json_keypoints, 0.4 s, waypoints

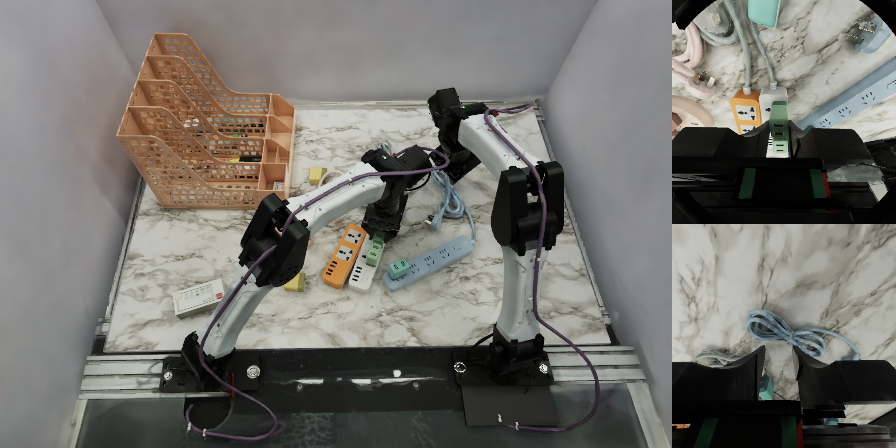R 460 -249 80, 29 -38 -88, -85 -52 -6, 43. L 294 -64 70, 17 -9 -98, -34 -94 3, 27. Camera -180 46 948, 50 -1 -87, -2 -100 0
{"right": {"points": [425.0, -204.1, 185.6, 486.6, -232.6, 81.7, 432.8, -265.6, 78.2]}, "left": {"points": [273.1, -53.4, 188.1, 285.5, -86.4, 71.1, 301.6, -42.6, 69.7]}}

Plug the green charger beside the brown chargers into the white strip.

{"right": {"points": [425.6, -204.4, 185.7, 486.9, -233.8, 81.8, 432.7, -266.1, 78.3]}, "left": {"points": [272.8, -52.9, 188.0, 283.1, -92.8, 71.3, 303.9, -36.2, 69.4]}}
